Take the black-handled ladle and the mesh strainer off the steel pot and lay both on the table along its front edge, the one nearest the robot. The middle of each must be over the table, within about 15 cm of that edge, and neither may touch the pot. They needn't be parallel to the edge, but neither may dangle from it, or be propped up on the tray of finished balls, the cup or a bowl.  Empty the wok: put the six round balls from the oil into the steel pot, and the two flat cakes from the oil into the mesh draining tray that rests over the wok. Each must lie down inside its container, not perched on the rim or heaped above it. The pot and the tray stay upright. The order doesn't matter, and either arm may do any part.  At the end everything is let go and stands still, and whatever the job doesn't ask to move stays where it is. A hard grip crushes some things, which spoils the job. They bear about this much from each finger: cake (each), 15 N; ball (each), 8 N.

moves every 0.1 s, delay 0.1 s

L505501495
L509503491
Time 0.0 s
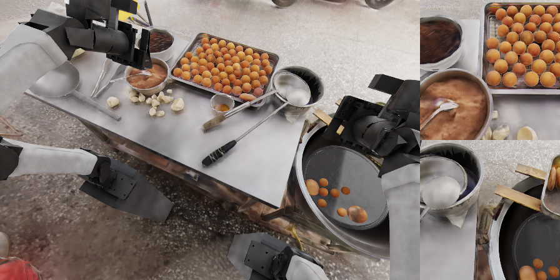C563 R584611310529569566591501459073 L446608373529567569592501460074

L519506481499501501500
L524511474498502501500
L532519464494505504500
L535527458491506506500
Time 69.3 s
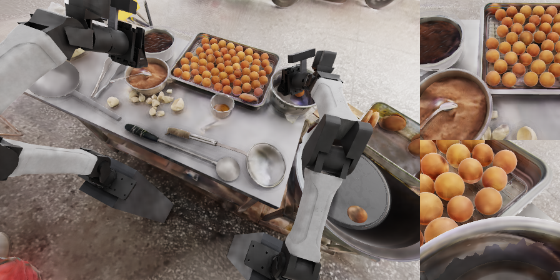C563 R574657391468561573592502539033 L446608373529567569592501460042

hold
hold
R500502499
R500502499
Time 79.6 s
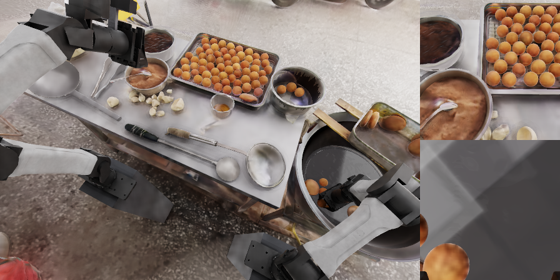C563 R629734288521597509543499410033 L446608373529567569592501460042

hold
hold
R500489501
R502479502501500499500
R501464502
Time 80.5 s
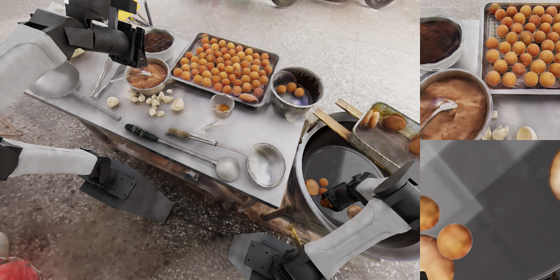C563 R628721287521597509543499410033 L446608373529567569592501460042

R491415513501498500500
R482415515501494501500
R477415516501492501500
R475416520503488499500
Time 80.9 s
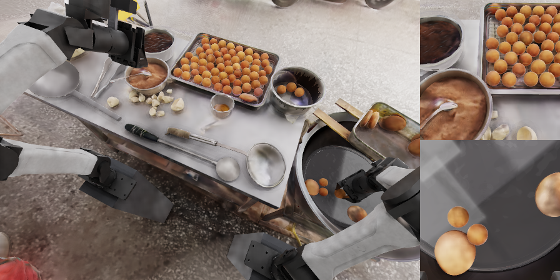C563 R629694292525596513546500411033 L446608373529567569592501460042

R473417523504485499500
R472419528505481498500
R472420533506479497500
R472420540508477495500
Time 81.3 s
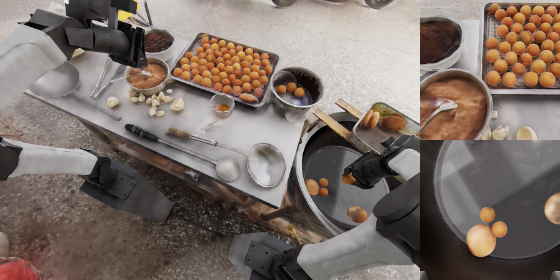C563 R623670300526594522559502419033 L446608373529567569592501460042

R472420544509476494500
R469423549510475493500
R467427552510475493500
R464434555510476493500
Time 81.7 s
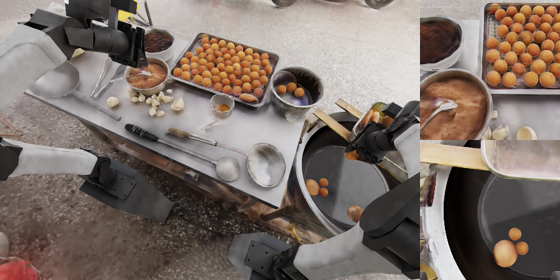C563 R616647316527589538577504436033 L446608373529567569592501460042

R463439558509476494500
R462447562509478494500
R462456566508479494500
R461478568504481496500
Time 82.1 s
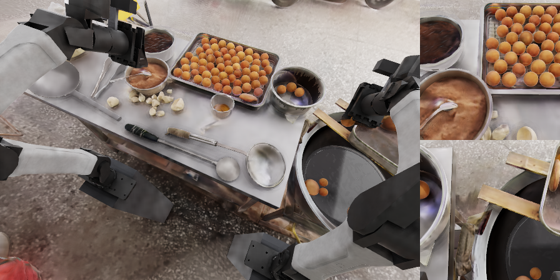C563 R606626337524580556590503457033 L446608373529567569592501460042

R459495569501483498500
R461512567499487499500
R463522565499491499500
R469536556498495499500
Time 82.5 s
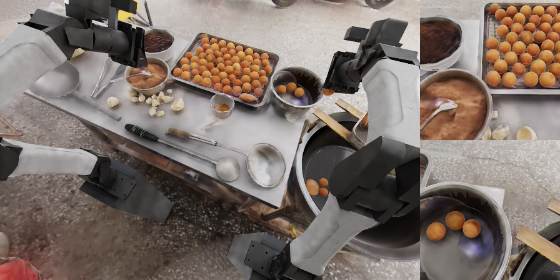C563 R594623363516575564597501475033 L446608373529567569592501460042

R474545551
R483553538
R489554531499503500500
R495547520500503500500
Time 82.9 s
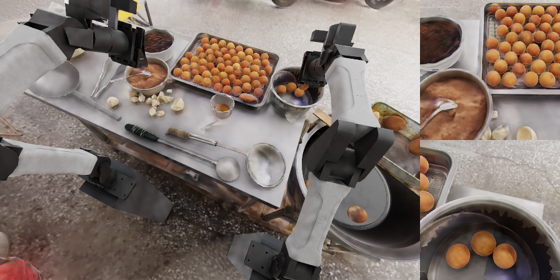C563 R585639379512577563598500481033 L446608373529567569592501460042

R498538518502503499500
R500531515503503499500
R500527513503502499500
R500524509
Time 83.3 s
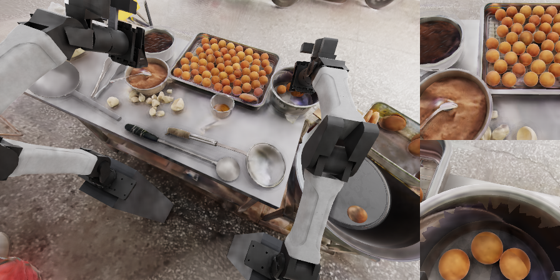C563 R584651382513577563598500480033 L446608373529567569592501460042

R499521508
R499515506
R499511505
R498509503
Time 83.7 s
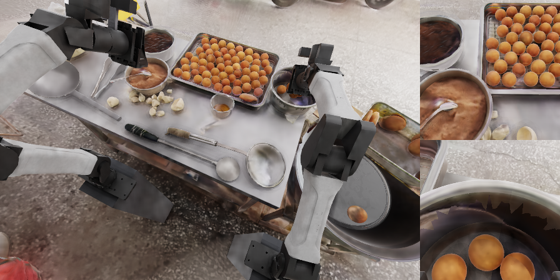C563 R584655383514576564598500479033 L446608373529567569592501460042

R498509502
R498509501
R498510500
R497508500
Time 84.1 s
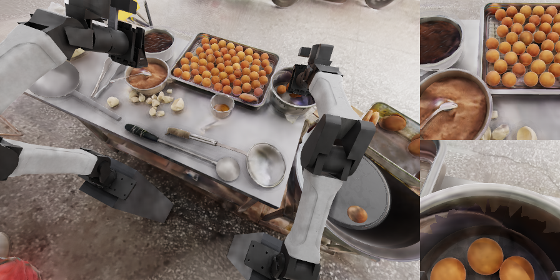C563 R585655384514575565598500479033 L446608373529567569592501460042

R497505500
R498501500
R500498500
R501497500
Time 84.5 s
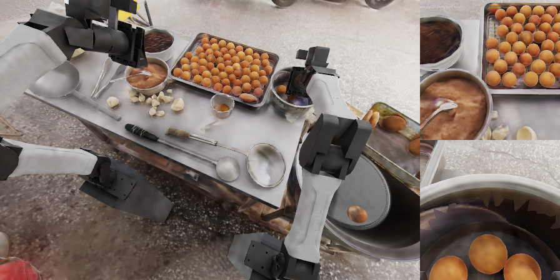C563 R584658384514576563598500478033 L446608373529567569592501460042

R501497500
R501497500
R501497500
R501497500
R501497500
R501497500
R501497500
R500497500
R500497500
R500497500
R500497500
R500497500
R500497500
R500498500
R500497500500500500508
R500498500500500500508
R500497500500500500506
R500498500
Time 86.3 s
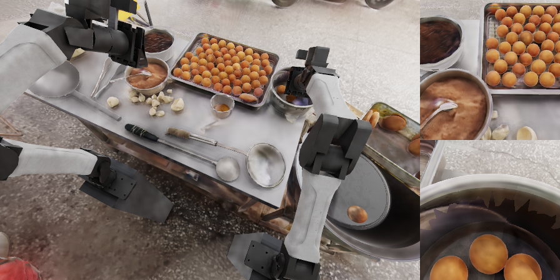C563 R584658384514576563598500478040 L446608373529567569592501460042

R500498500
R500498500
R500488500
R500479500
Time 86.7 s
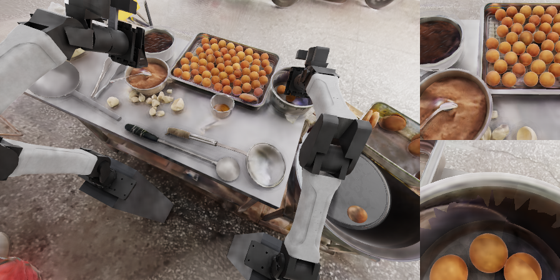C563 R584658384514576563598500478040 L446608373529567569592501460042

R501463499502500500500
R501455495
R502448485
R503438477
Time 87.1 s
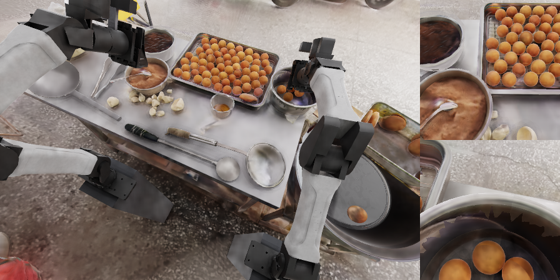C563 R584649384514576564598500478040 L446608373529567569592501460042

R509432463500501500500
R515430453500502500500
R521443437498505501500
R524460427495506503500
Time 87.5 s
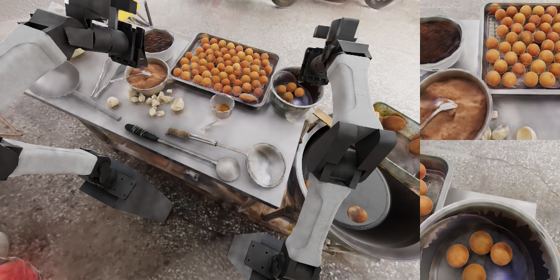C563 R586629375517575564597499476040 L446608373529567569592501460042

R526487420492509504500
R527505419491510505500
R527523422490512506500
R528529428492513506500
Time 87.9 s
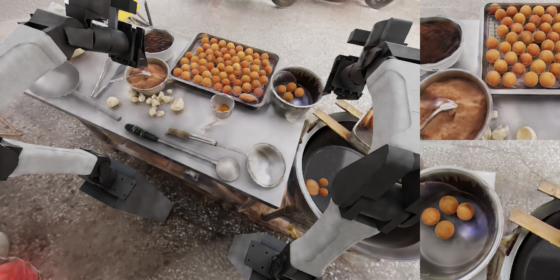C563 R596622348521580556593500464040 L446608373529567569592501460042

R529536437494514505514
R530542442496515505514
R531549451497515504507
R532554457497516504500
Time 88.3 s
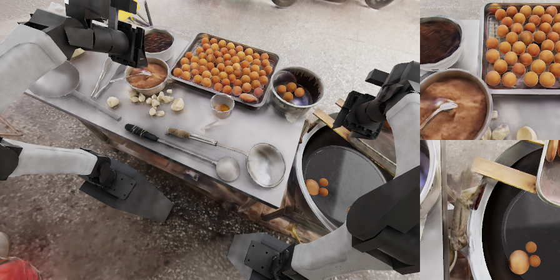C563 R605635323524588541586500449056 L446608373529567569592501460042

R532559466498515503500
R532564471498515502500
R532572479498514501500
R532582483497513502500
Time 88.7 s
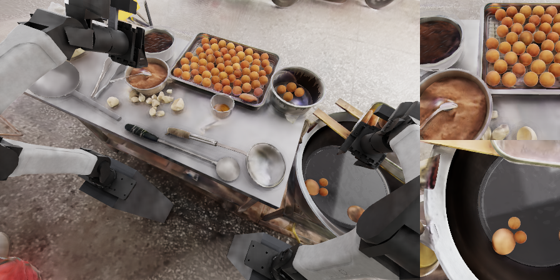C563 R613652309525592531576501436054 L446608373529567569592501460042

R531588487497510502500
R531588491498509500500
R530585498501506498500
R529583503502503497500
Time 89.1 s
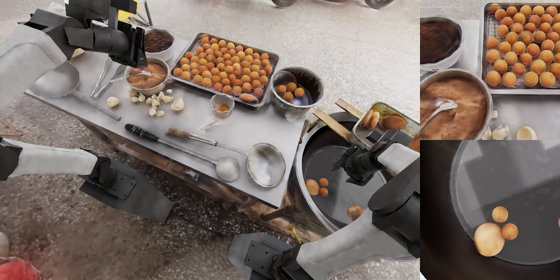C563 R621678303523595522569500428054 L446608373529567569592501460042

R526575507503501496500
R525567510503500496500
R525551514505500495500
R525539517505499494500
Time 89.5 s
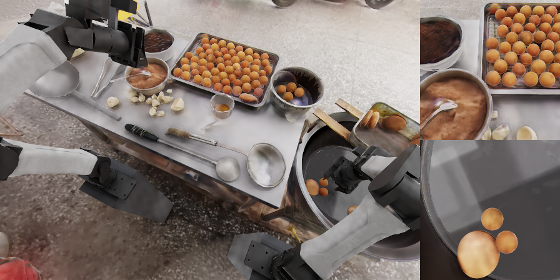C563 R625703302522596520567500426054 L446608373529567569592501460042

R521530514505499495500
R516527510503499496500
R509521504502500498500
R505515500
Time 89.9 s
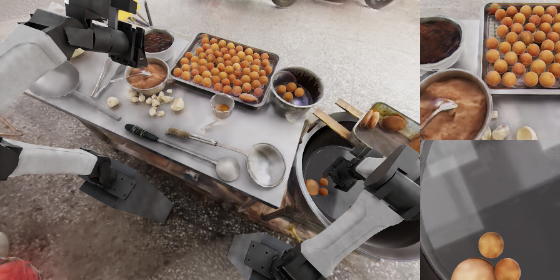C563 R631711307526594523567500426054 L446608373529567569592501460042

R502511498
R503509499
R502509498
R502509498
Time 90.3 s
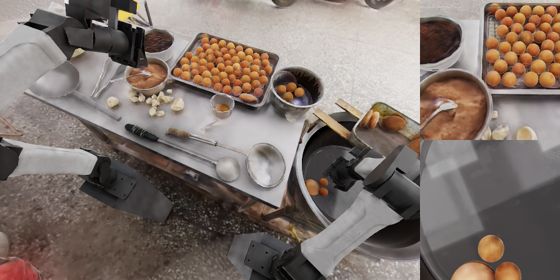C563 R631712307526594524567500426054 L446608373529567569592501460042

R500509497
R499507498
R500503499
hold
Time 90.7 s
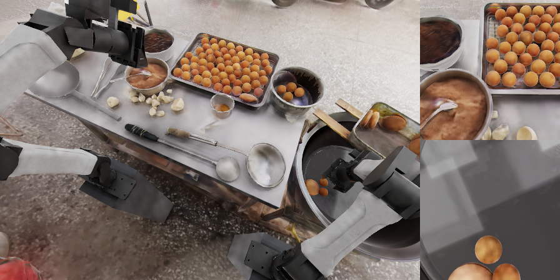C563 R632714306526594523567500426054 L446608373529567569592501460042

hold
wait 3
R501505502
R502511504
R505523508
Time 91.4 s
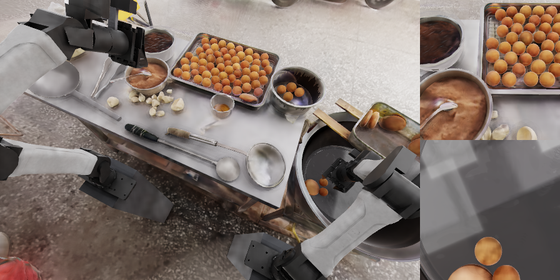C563 R632715307527593524567500426054 L446608373529567569592501460042

R506532509
R506535509
R505533508
R505526508
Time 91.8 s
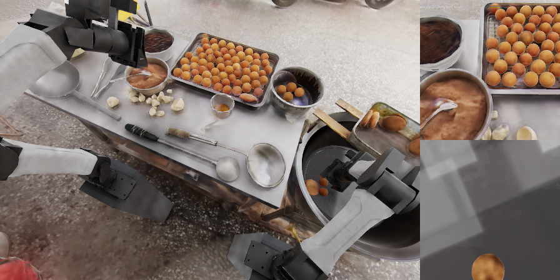C563 R635725309526594523567500426054 L446608373529567569592501460042

R505520509
R504515507
R502512506
R499510504
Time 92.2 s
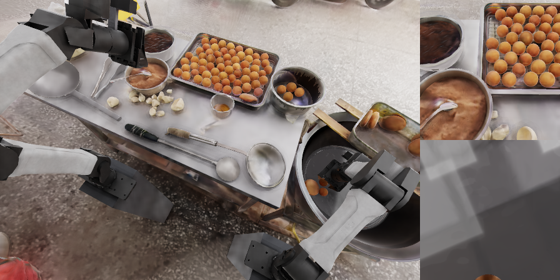C563 R637731311527593524567500426054 L446608373529567569592501460042

R498510502
R497507501
R496505501
R496503501
